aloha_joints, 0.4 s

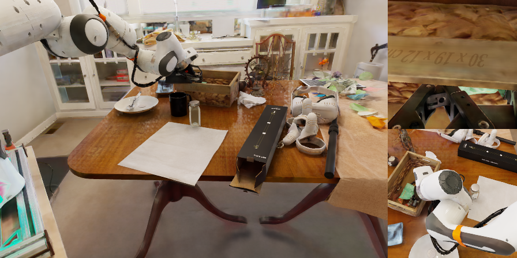R joints 25 77 -8 -48 14 163 -15, 865 318 83, 57 19 -80, -45 88 -11, 53. Camera 135 -682 470, 51 72 -46, 80 -60 -4
[0.434, 1.340, -0.139, -0.830, 0.238, 2.842, -0.265, 0.60]

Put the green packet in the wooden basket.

[0.420, 1.377, -0.119, -0.762, 0.231, 2.836, -0.271, 0.15]
